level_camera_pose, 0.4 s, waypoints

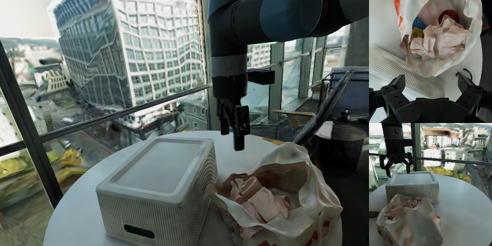R 90 212 432, 0 100 0, 15 0 -99, 85. Camera 491, -4 34 94, 99 11 0
R523553358500600500515500401085

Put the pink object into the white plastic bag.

R523552358499600500515500401085
